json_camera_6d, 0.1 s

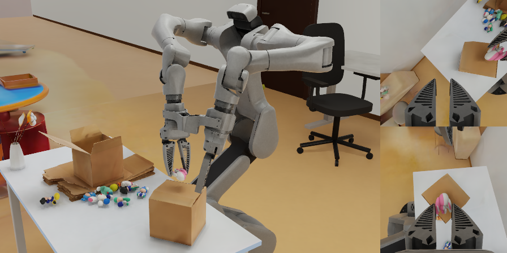R -42 156 1558, 5 100 8, -88 8 -46, 53. L 31 179 1351, -26 95 17, 16 -13 98, 45. Base. Camera 897, 0 -94 -34
{"right": {"position": [-0.042, 0.156, 1.558], "rotation": [0.465, 0.049, -0.884, -0.884, 0.083, -0.460], "gripper": 0.053}, "left": {"position": [0.031, 0.179, 1.351], "rotation": [-0.951, -0.284, 0.120, 0.162, -0.128, 0.979], "gripper": 0.045}, "base": [0.000, 0.000, 0.000]}

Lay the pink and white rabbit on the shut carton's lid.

{"right": {"position": [-0.024, 0.165, 1.536], "rotation": [0.540, 0.021, -0.842, -0.841, 0.062, -0.538], "gripper": 0.047}, "left": {"position": [0.031, 0.179, 1.351], "rotation": [-0.951, -0.284, 0.119, 0.161, -0.128, 0.979], "gripper": 0.046}, "base": [0.000, 0.000, 0.000]}
